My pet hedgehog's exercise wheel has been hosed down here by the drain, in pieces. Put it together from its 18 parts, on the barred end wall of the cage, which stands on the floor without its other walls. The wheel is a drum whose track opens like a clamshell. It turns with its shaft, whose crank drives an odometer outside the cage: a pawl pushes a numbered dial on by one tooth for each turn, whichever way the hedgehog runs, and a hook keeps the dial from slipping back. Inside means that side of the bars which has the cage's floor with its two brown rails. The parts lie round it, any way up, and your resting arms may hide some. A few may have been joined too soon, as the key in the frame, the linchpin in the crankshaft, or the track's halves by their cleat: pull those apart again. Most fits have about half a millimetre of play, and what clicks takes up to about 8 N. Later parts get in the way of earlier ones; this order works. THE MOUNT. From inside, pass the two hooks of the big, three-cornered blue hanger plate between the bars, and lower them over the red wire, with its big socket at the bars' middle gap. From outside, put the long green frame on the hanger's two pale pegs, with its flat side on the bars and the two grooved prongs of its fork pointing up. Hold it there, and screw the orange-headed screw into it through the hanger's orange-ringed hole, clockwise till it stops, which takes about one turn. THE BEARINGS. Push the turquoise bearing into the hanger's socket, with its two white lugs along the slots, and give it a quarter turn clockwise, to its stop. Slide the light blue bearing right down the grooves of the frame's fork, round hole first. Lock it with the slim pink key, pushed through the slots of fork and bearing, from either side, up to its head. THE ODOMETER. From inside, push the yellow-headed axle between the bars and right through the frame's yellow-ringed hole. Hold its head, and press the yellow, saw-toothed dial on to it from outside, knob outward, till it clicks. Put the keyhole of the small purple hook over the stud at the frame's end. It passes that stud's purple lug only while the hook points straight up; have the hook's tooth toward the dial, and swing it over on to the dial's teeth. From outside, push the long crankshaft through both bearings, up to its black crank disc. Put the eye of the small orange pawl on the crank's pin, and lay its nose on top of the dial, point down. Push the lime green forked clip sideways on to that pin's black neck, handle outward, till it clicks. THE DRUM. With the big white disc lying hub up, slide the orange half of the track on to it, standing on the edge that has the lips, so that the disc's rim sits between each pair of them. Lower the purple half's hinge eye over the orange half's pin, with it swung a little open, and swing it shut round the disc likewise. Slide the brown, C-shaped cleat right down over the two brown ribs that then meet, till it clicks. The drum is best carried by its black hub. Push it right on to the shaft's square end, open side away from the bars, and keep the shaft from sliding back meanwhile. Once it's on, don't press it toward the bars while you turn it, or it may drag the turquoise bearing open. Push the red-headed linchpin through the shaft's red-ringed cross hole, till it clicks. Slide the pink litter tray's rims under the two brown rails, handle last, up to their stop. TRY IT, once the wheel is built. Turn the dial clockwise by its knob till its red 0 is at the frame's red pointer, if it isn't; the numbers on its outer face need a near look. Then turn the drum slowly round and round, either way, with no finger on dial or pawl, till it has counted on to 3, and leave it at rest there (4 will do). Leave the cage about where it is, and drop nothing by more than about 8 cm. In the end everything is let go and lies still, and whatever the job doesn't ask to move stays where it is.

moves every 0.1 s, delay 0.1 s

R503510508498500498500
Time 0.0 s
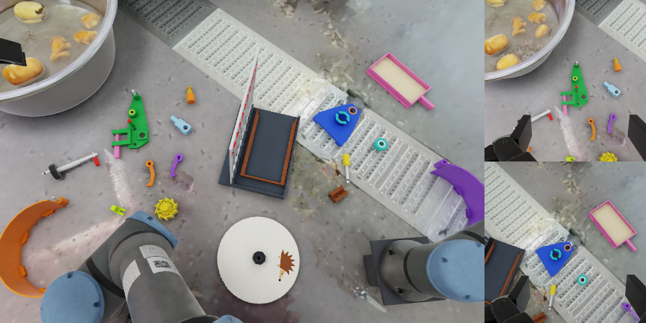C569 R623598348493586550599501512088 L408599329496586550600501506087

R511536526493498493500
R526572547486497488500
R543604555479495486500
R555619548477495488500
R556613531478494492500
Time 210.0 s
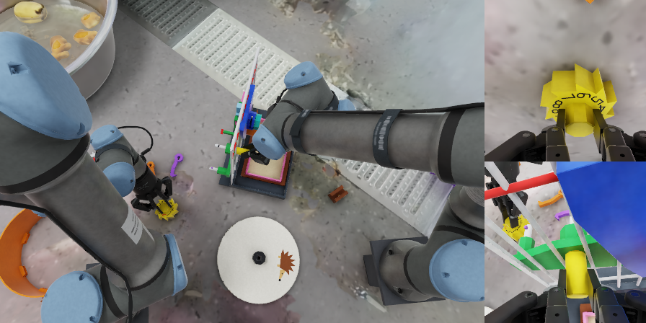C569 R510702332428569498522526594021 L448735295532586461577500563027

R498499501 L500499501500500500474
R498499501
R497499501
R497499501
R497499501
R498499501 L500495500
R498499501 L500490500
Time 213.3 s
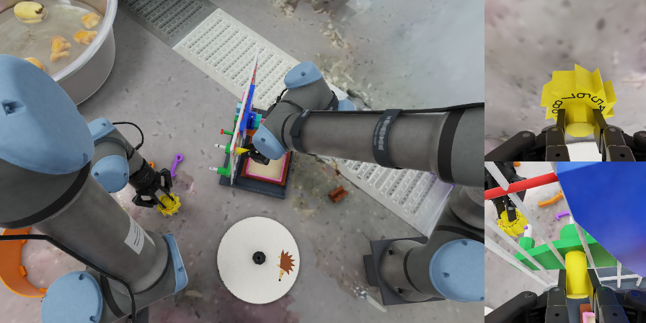C569 R510702332428569498522526594021 L453726299541584465557506582027

R498499501 L512495514491475501490
R498499501 L512494515490473501490
R498499501 L512493516489472501490
R498499501 L512493518487471501490
R498499501 L512492519486470500490
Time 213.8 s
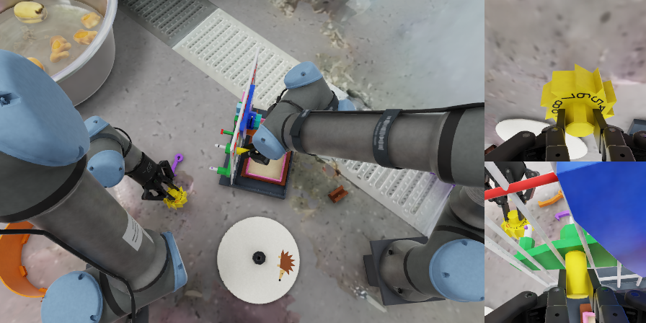C569 R510702332428569498522526594021 L458723306553580471520522596027

R498499501 L512491519485469500490
R498499501 L511490520485469499490
R498499501 L511490521484470499490
R497499501 L510489522483470498490
R498499501 L509489522481471498490
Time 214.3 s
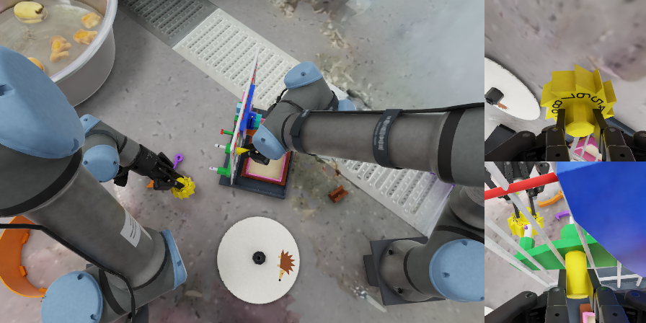C569 R510702332428569498522526594021 L464719315566573480476545586027

R498499501 L507489521481471497490
R498499501 L506489522481472496490
R498499501 L506488521481473496490
R498499501 L505488521481475496490
R498499501 L504488520482477496490
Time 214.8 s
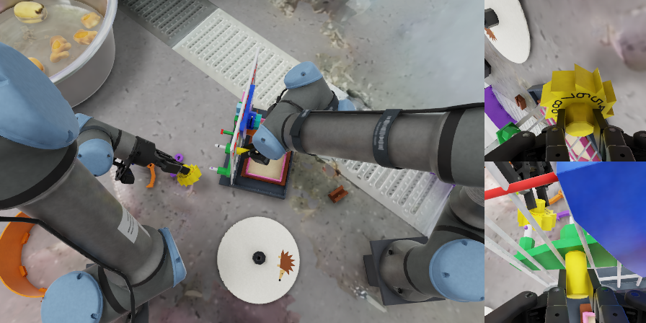C569 R510702332428569498522526594021 L467714324576564490449569552027

R498499501 L502489519483478495490
R498499501 L502489518483480495490
R498499501 L501490517484481495490
R498499501 L501491516486484495490
R498499501 L500492514488486496490
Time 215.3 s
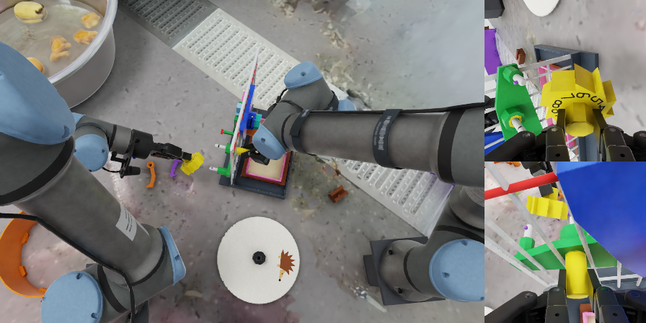C569 R510702332428569498522526594021 L468709332582557499444582515027

R498499501 L500493512489488496490
R498499501 L499494509491490497490
R498499501 L499496507494493497490
R498499501 L499498504497496499490
R498499501 L499499503
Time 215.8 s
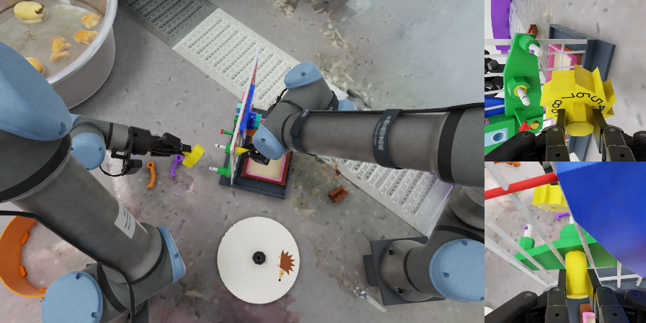C569 R510702332428569498522526594021 L468707335585553504448585497027

R498499501
R498499501
R498499501
R498499501
R498499501
R498499501
R498499501
R498499501
R498499501
R498499501
R498499501
R498499501
R498499501
R498499501 L502499500498498499490
R498499501 L506497502492494496490
R498499501 L511495504485488492490
